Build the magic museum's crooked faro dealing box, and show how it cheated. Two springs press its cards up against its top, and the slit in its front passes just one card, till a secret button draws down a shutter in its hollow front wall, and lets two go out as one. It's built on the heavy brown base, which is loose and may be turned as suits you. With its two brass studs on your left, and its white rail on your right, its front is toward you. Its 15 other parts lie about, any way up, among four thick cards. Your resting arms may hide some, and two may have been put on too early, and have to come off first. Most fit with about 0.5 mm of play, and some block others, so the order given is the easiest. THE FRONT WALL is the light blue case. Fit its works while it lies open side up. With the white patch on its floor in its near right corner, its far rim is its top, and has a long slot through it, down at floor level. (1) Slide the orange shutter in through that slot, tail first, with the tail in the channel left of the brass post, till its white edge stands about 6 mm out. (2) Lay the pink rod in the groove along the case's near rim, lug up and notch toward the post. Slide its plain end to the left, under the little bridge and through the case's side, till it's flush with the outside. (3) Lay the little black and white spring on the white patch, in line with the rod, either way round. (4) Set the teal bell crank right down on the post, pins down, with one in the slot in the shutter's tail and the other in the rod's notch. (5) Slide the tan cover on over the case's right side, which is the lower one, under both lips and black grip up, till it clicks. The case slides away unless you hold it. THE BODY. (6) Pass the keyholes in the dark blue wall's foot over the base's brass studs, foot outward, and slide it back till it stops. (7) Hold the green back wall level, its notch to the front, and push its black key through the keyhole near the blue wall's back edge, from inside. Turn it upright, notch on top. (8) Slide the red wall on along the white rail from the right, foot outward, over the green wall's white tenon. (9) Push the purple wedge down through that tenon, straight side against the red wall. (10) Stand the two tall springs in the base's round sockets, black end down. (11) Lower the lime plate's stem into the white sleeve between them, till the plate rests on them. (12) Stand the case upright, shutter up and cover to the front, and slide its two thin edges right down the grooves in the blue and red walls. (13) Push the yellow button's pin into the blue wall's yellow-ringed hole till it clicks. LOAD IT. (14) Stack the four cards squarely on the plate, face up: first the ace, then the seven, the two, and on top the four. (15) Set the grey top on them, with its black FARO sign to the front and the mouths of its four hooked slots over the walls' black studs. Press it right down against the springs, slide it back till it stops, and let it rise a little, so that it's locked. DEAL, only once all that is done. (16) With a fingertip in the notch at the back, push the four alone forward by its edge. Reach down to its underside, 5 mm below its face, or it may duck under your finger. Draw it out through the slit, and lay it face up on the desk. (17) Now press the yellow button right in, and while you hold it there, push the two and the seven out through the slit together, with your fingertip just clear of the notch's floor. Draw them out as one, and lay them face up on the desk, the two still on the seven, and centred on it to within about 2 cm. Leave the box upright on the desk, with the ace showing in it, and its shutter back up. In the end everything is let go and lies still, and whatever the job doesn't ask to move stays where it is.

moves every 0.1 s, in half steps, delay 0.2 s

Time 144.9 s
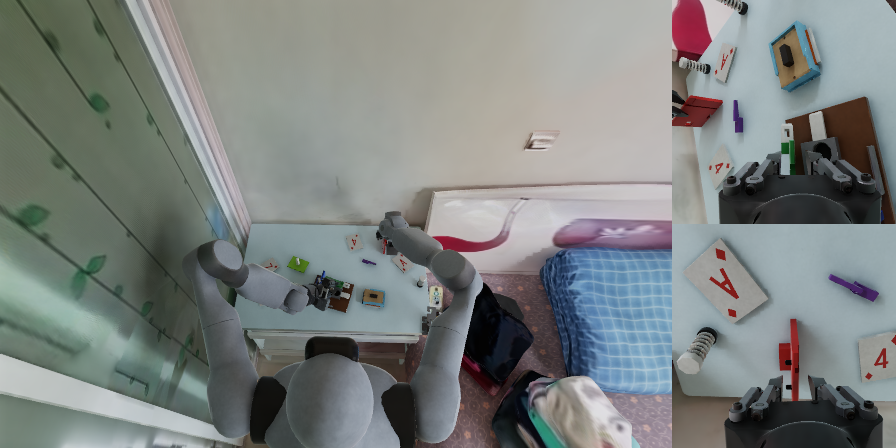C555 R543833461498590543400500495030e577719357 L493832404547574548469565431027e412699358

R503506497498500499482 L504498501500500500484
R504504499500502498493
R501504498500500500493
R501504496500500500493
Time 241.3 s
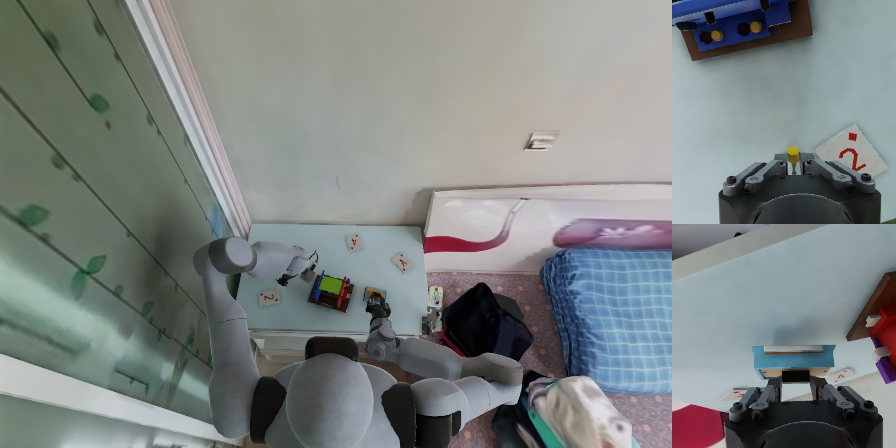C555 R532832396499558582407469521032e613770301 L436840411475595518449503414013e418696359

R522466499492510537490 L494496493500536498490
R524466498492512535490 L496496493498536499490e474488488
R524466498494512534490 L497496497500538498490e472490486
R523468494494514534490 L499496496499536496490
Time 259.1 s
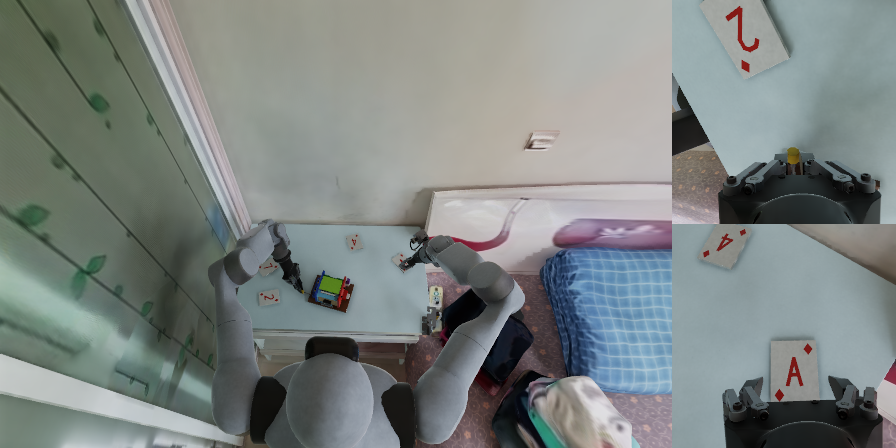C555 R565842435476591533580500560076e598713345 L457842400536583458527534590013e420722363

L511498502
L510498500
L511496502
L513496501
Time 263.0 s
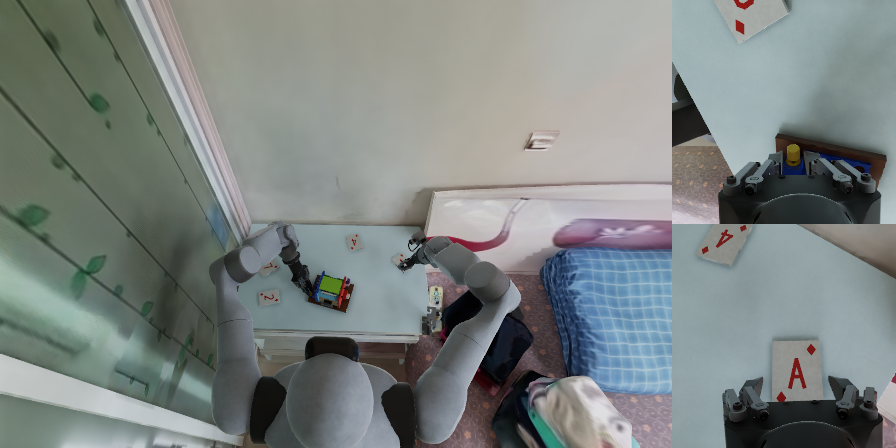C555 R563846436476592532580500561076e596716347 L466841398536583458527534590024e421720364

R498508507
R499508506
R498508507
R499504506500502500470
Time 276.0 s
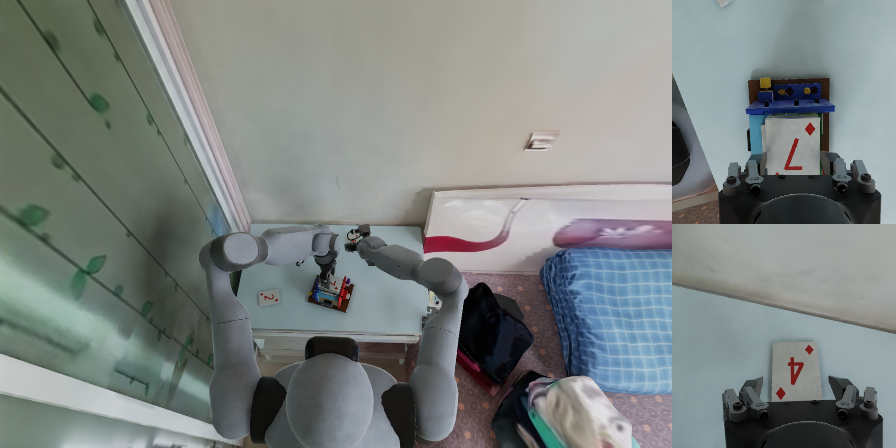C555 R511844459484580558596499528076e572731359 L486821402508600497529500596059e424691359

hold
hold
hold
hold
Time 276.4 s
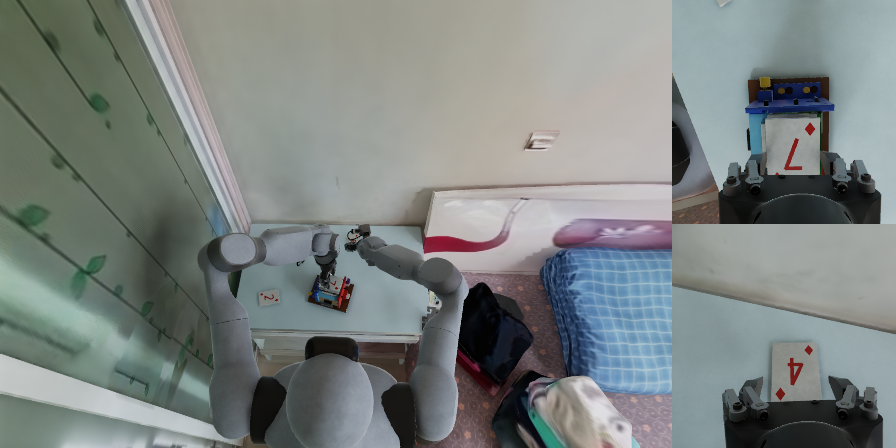C555 R511843460484580558596499528076e572731359 L487821402509600497529500596059e423693359

hold
L500506500
L500510500
L502512500
L500512500e489520505
L500512500e486522503
L502512500
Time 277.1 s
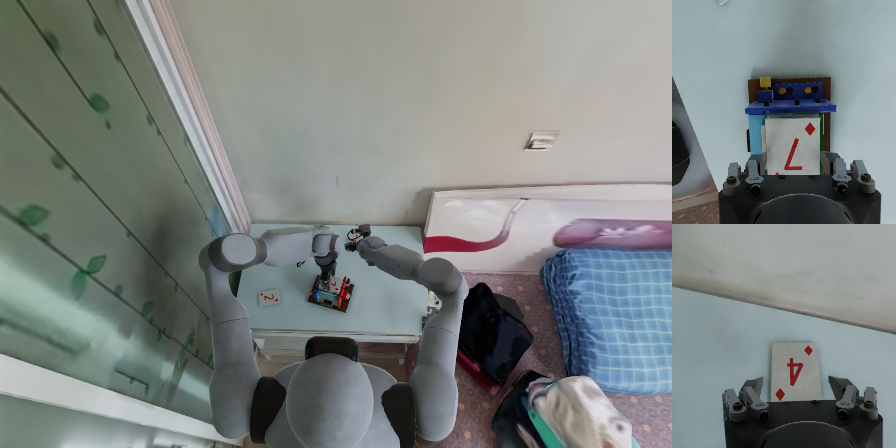C555 R511843460484580558596499528076e572731359 L487823402508600497529500596060e423694360

L502508501
L500506502
L502504501
hold
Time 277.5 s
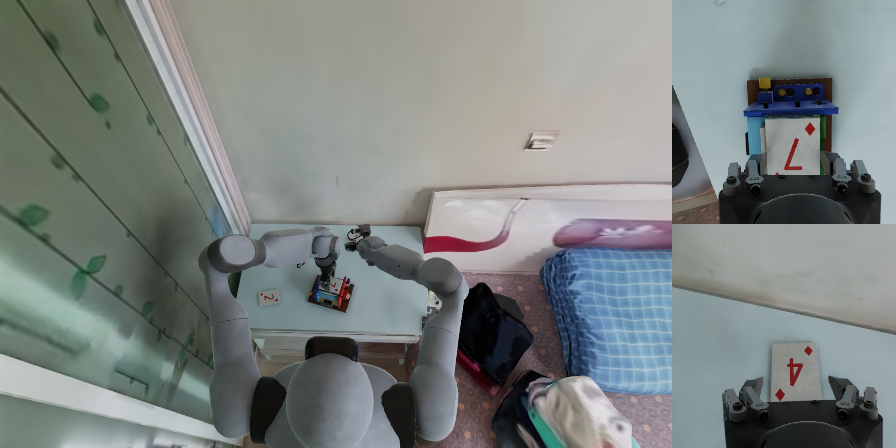C555 R511843460484580558596499528076e572731359 L487825402509600497529501596060e421697360

hold
hold
L500500500500500498514
L500500500500500498510
L500500500500498500507
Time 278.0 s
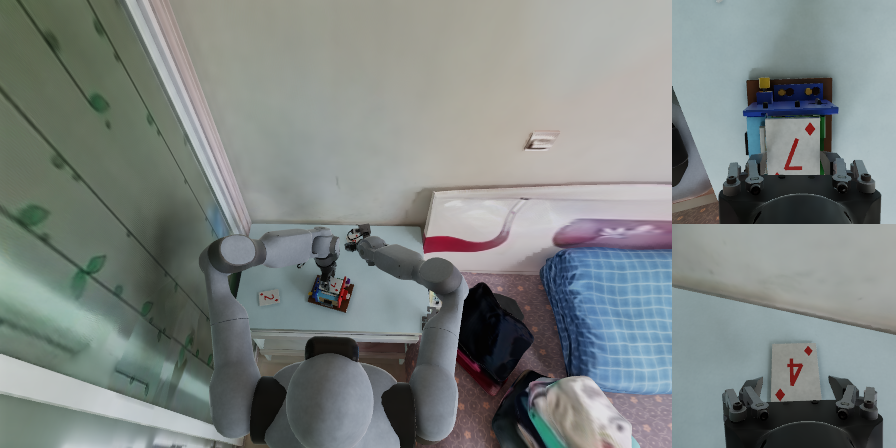C555 R511843460484580558596499528076e572731359 L487825402509600497529501596061e422697361

hold
hold
hold
L500482500
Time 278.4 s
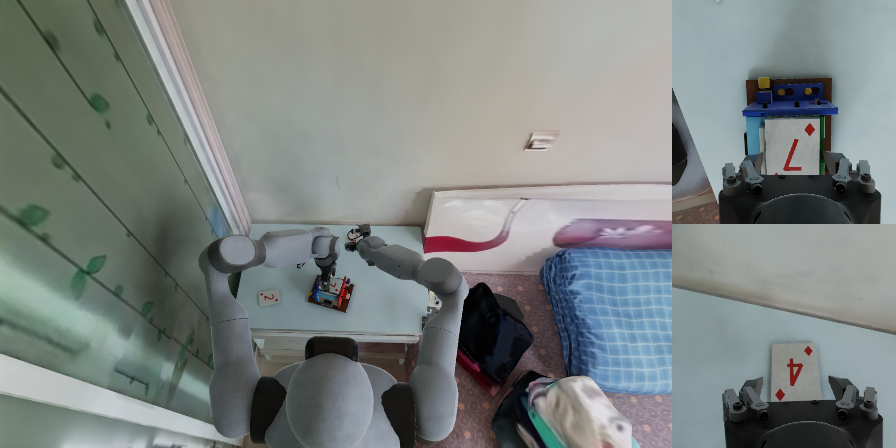C555 R511843460484580558596499528076e572731359 L487825402509600497528500596068e421697360

L500466500
L469470501500494502500
L438486498501488506500
L441498496499488506500
L445510495499488506508
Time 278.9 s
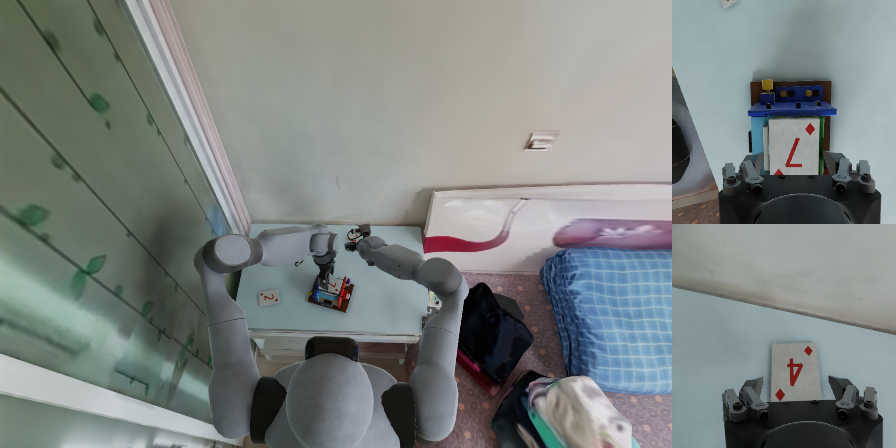C555 R511843460484580558596499528076e572731359 L481821402508600497524501597068e418694359

L437522496502486508508
L426528493500484508505
L449520492499490504500
L447520492499490506500
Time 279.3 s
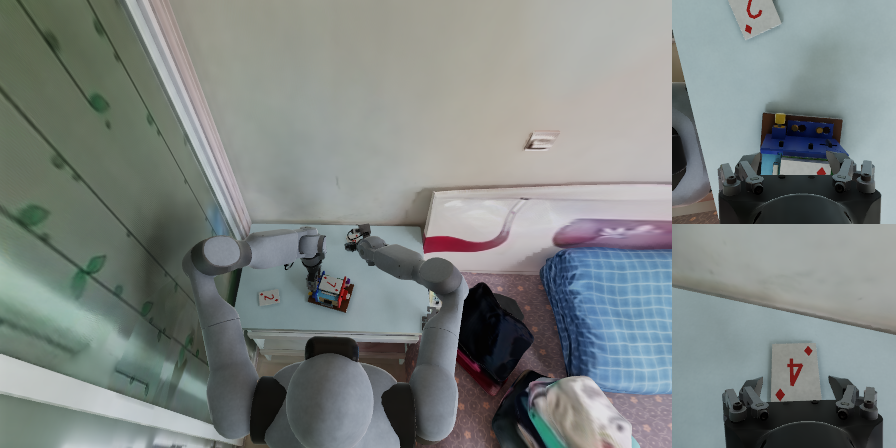C555 R511843460484580558596499528076e572731359 L470824401503600498515501599076e412694357

L437524493500486508500e488494493
L426528491500484508500e486492491
L446516497499490506500
L446514497499490506500
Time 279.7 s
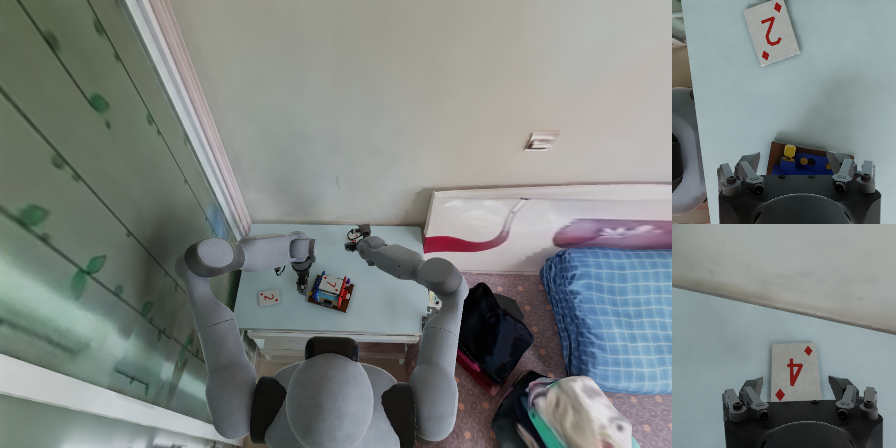C555 R511843460484580558596499528076e572731359 L458829400499600498506502600076e408694355

L436518497501486506500
L422524494500484508500
L449520492499490506500e504490499
L451520493499490504500e508488500
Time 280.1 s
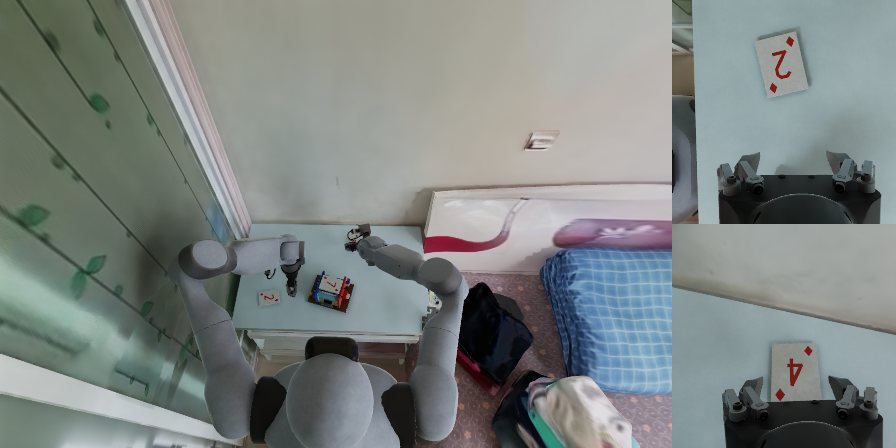C555 R511843460484580558596499528076e572731359 L446832399495600498498501600076e405694354

L436518497500488508500
L429520496500486508500
L446518497499488506500
L456514496501490504500e504496501
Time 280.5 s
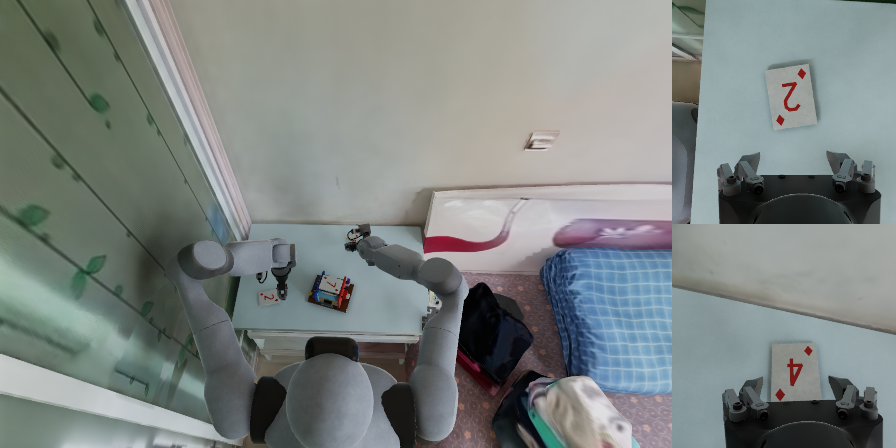C555 R511843460484580558596499528076e572731359 L436836398492600498490501600076e404694353

L462512497501492504500e511490502
L463508499499494506500
L473506500501496504500
L477506499500496502500
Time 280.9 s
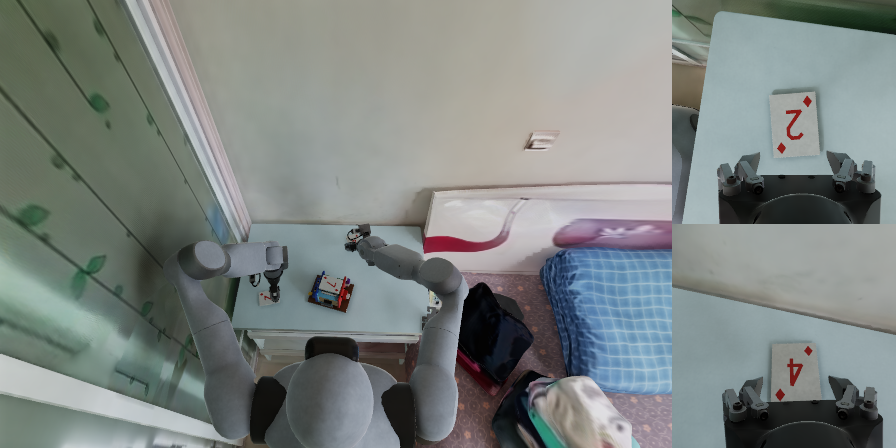C555 R511843460484580558596499528076e572731359 L429839397489599497484501599076e404694353

L478506495e511494504
L481506496499496502500e518492506
L478502503501496506500
L481502505
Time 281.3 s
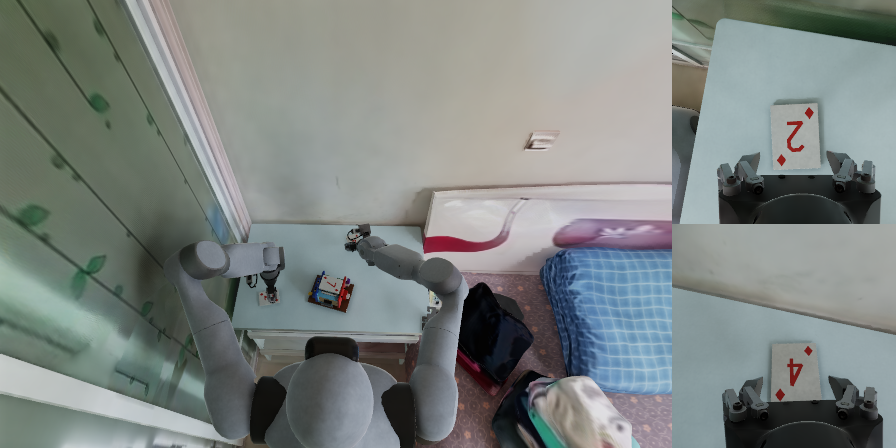C555 R511843460484580558596499528076e572731359 L426840397489599496482502598076e404693353

L486502501
L490502500
L492500500e511494502
L494500499e511494504
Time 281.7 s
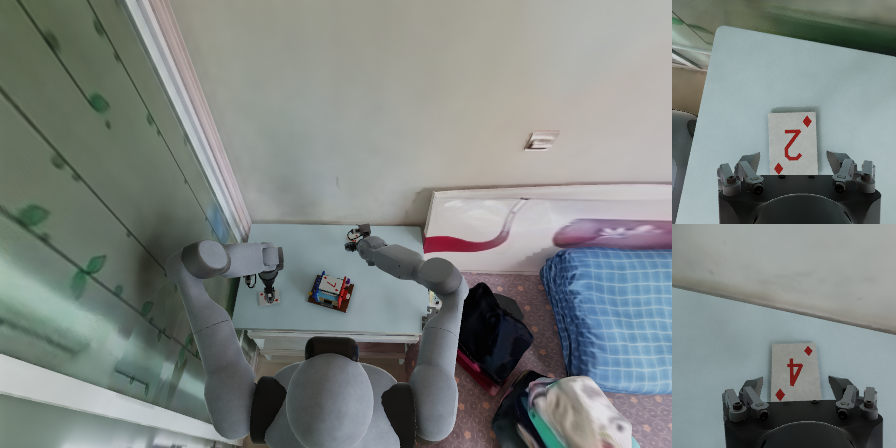C555 R511843460484580558596499528076e572731359 L424841397488599497481501598076e405693353

L494498501
hold
hold
hold
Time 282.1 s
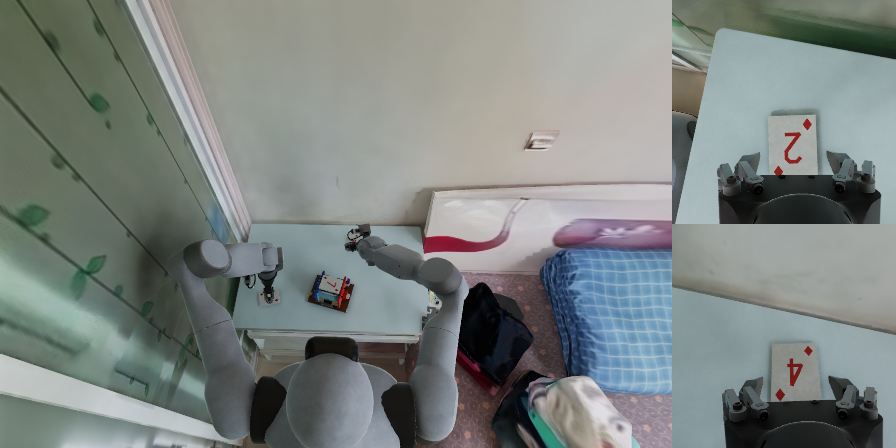C555 R511843460484580558596499528076e572731359 L423841397487599497481500598076e406692354

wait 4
R499504502 L500504500
R498508507 L498510500
R495512505 L498514499
R494516501 L498514499
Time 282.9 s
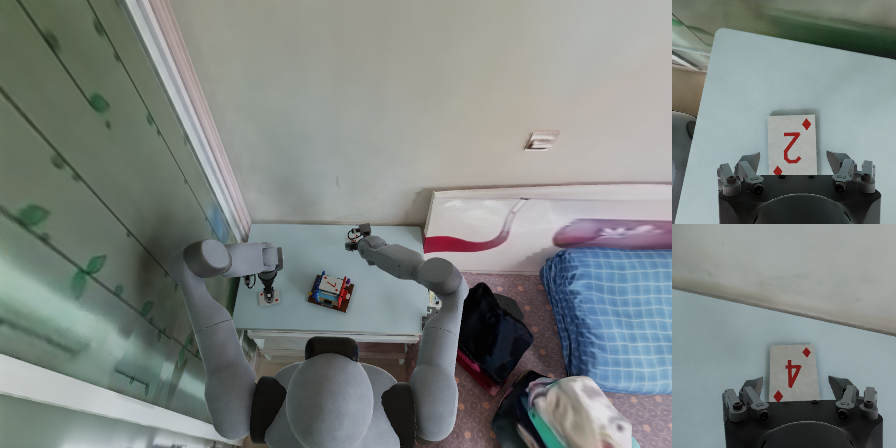C555 R512843461484580558596499527076e571732359 L423841397487599497481500598076e407693354

R495514503 L498514499e514504509
R495514503 L498514499e516504508
R495514503e497522497 L495514497
R497516503e499526496 L496516499
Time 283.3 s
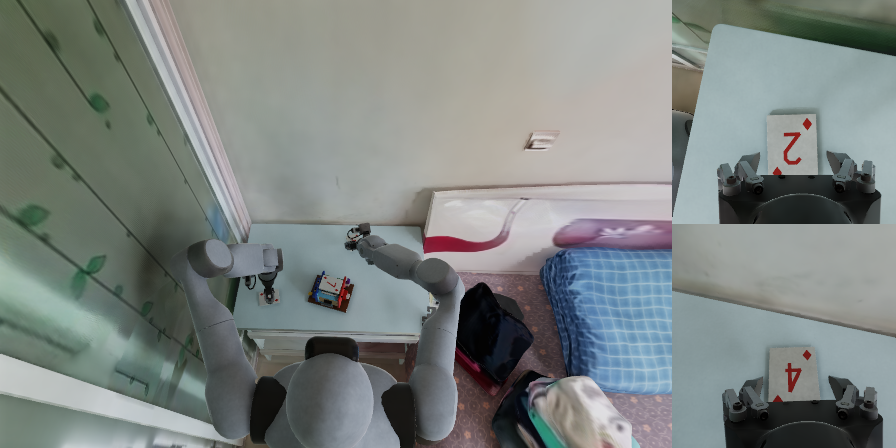C555 R511845462484580558596500527076e570734359 L423843397488599497481500598076e408694355

R496514501 L498514499
R499512504 L498514499
R493512504 L498514499
R494510499500498500470 L500510498498498500471
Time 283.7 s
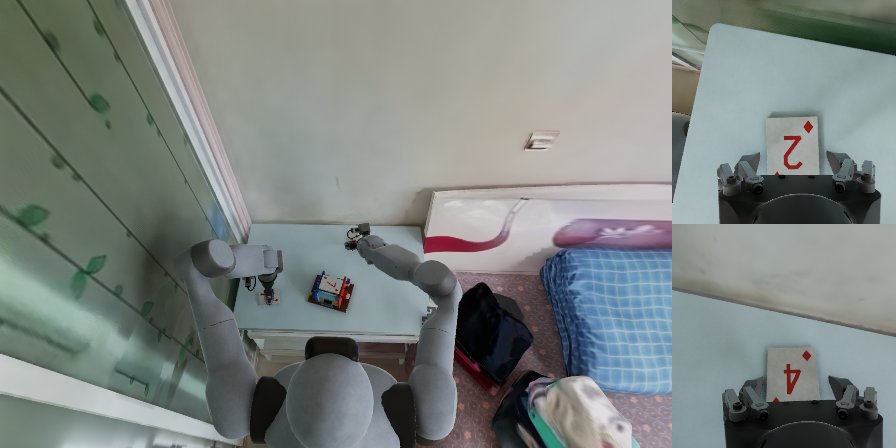C555 R511847464484580558596500527076e569737359 L422846397487599497481500598076e409695356

R495506497500498500470 L500504500500498500471
R497504497500500500479 L500502500500500500480
R497506497500500500488 L500502500500500500488e507498502
R497506495500498500488 L500502500500500500488
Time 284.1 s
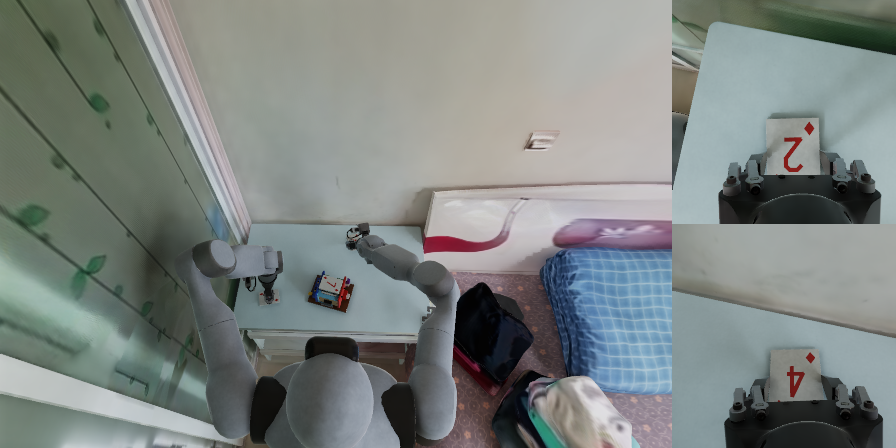C555 R511848464484580558596499527059e568738359 L422847397487599497480500598059e409696356

R497506495498498499488 L500502500500500500488
R499506494
R499504496
R499504496
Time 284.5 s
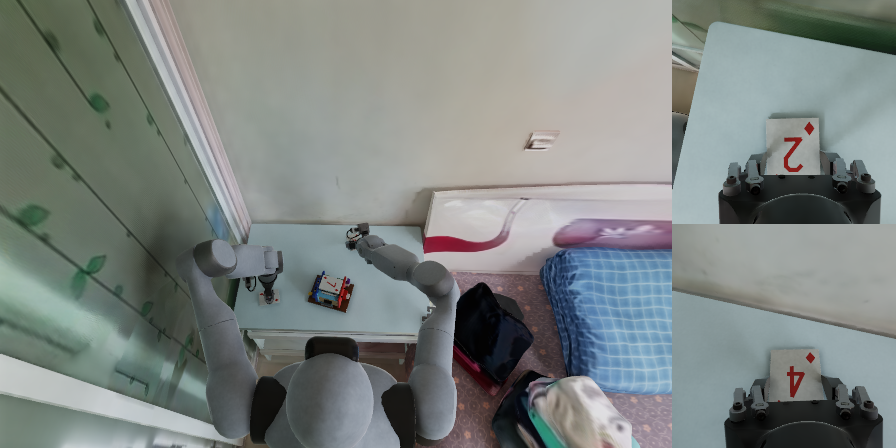C555 R510848464484580558596499528059e568737359 L422847397487599497480500598059e410695356

R499504496
R499504496
R499504496
R499504496
R499504496
R499478488500496500490 L502474500
R501452477498492500490 L504448499
R507448468498482499490 L509430504500506500490
R509456459500476498490 L513428501500512500490
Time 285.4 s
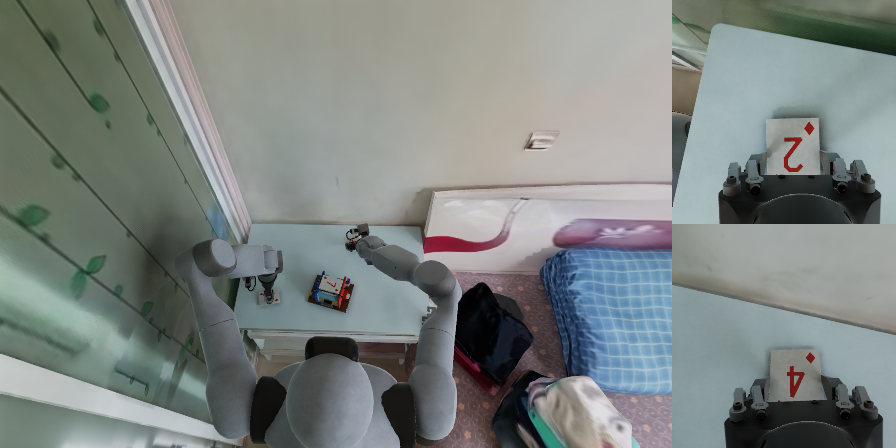C555 R510845460482581556595500531059e571735358 L423842397487599497480500598059e410692355

R510472446500474498490e561466479 L517428502500512500490
R505480468500484500490e538484485 L511456502500506500490
R503476468498486500490 L523464503500510500490
R504470456498476500490 L543458498500514500490
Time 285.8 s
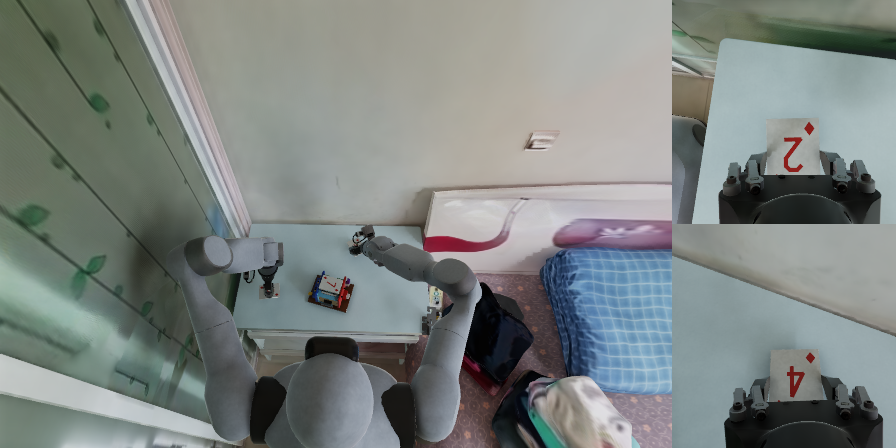C555 R513840452475582552590499545060e581727355 L425830398487599498487500599059e411682351

R513468452500474498490 L555448507502516500490
R515470449500476498490 L563464506500514498490
R505468445500474500490 L569480506500514498490
R510468448500474500490 L576486507500514500490
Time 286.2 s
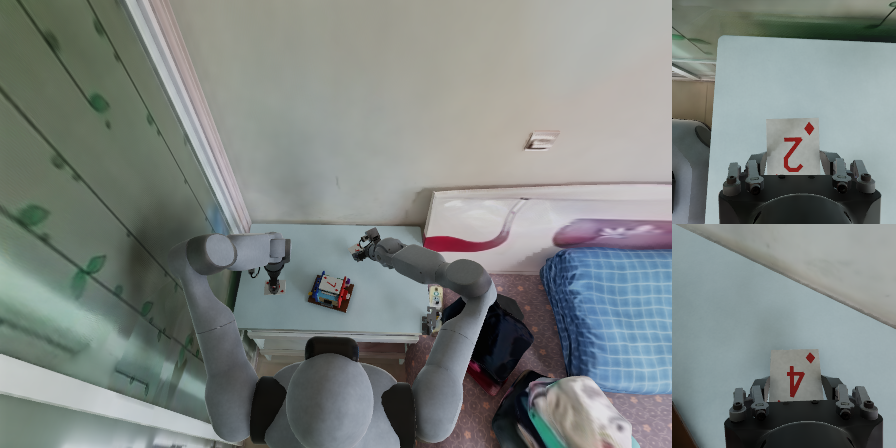C555 R513835441467583546580499560060e589721352 L435822398487599499497501600059e416677350

R510470448500474500490 L576492507500514500490
R510468448500474502490 L576498507500514500490
R512470448500474502490 L573500505500512500490
R508478473502486500490 L546500503500506500490e504516509
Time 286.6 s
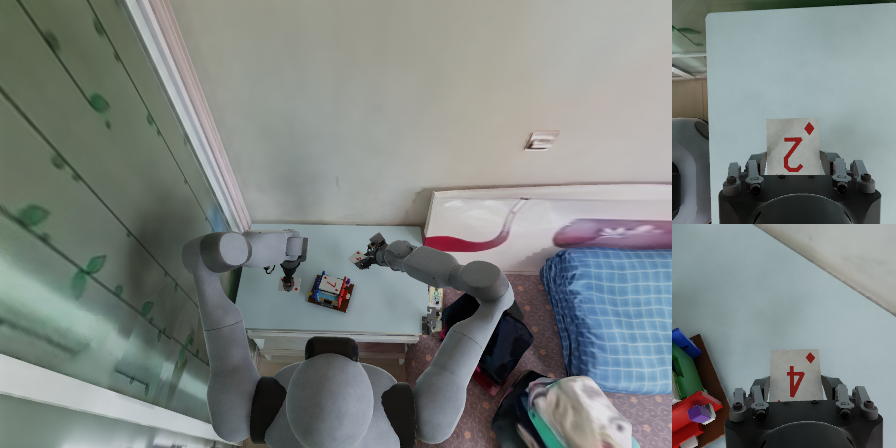C555 R515830429458583537567500575060e595715347 L450820399487599501507500600059e423677352

R506478472502486501490 L546500501500506500490e500520510
R506474455503478503490 L563502504498510499490
R515472451502476501490 L579500506498514499490
R508478473502486501490 L547498505500508500490
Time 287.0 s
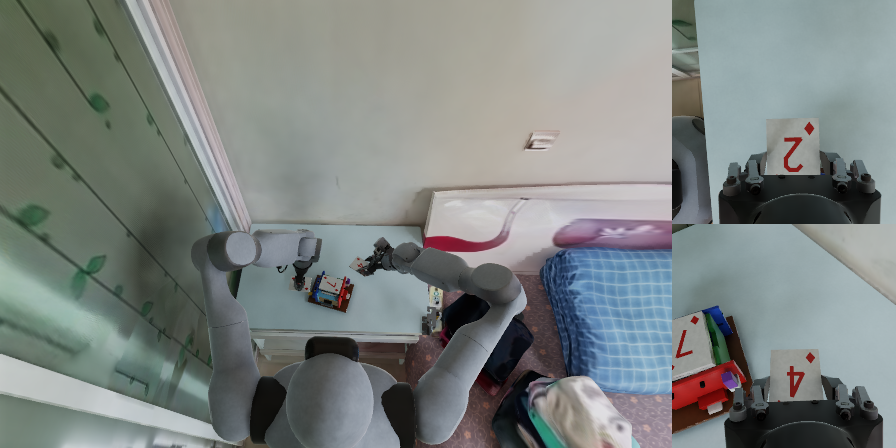C555 R517827420452582531556501583060e600711343 L461820400487599501513501599059e427679354

R506476472502486501490 L544498504500506500490e509518510
R507476459502478501490 L555500505500508500490e511522514
R509474461503480503490 L569502504499510496490
R508478471502484501490e521494476 L550500502500508498490
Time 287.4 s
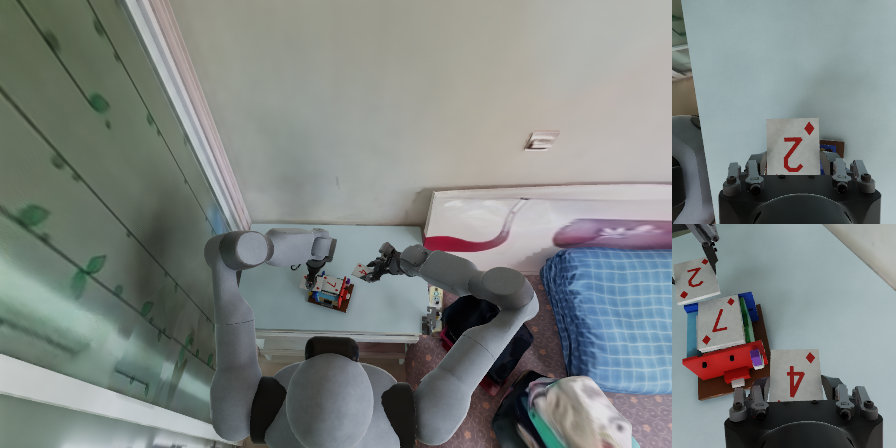C555 R518823410447581524542500591060e605708338 L473820401487599502521501598059e434682357

R507482478502488501490 L538498503500506500490
R502484483503490503490 L532500503500506500490e504518509
R505486485502492501490 L529500501e496522509
R506488490502494500490 L524502498500502498490
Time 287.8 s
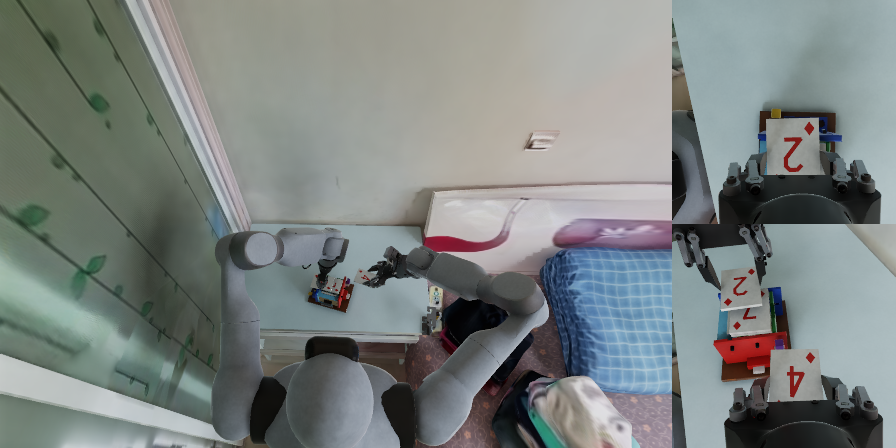C555 R519821405444580520534500594060e608706334 L480820402487599503526500597059e437684358

R502488493502494501490 L519500502
R503488495500494502490 L516500500
R505490497 L515500501500502500490
R504490501502496500490 L514500499e496516507
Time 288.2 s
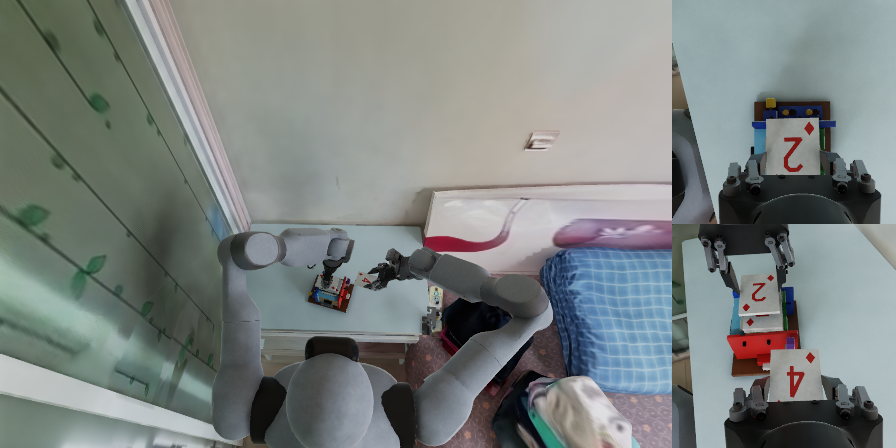C555 R520820401442580517530501596060e609706333 L484820402488599503526500596059e437687359

R503490497 L515500501498504500490e494518508
R502490500502496500490 L514500499
R502492501 L508500500
R503494505 L504500499
